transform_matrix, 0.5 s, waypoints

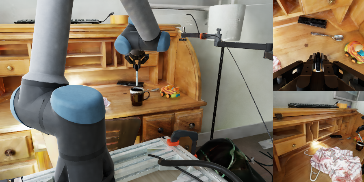R 577 -328 199, 56 -17 -81, -31 -95 -1, 12. Camera -456 6 400, 91 -29 -30, -31 -95 0
matrix: 0.773 -0.305 0.556 0.577 -0.251 -0.952 -0.173 -0.328 0.582 -0.006 -0.813 0.199; gripper: 0.012

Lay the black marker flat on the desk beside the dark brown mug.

matrix: 0.862 -0.338 0.378 0.597 -0.315 -0.941 -0.124 -0.288 0.398 -0.012 -0.917 0.181; gripper: 0.000
